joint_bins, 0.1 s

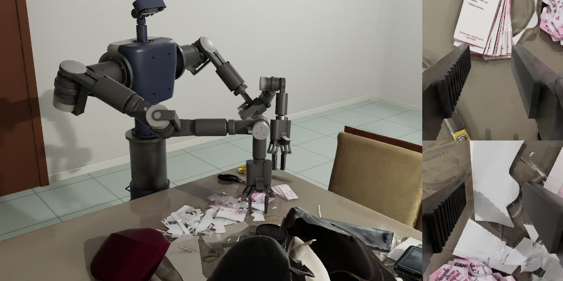R joints -23 99 47 -32 36 91 84, 598 -89 21, 1 1 -100, -82 -58 -1, 49. L joints -130 -81 137 -99 -41 100 -33, 548 171 88, 14 -28 -95, -44 -88 20, 35. Camera 1329 -1481 863, -52 78 -34, 83 56 0

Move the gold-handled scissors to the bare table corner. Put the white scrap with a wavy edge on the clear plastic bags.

128 129 128 130 128 127 127 177 128 128 128 128 128 128 128 118
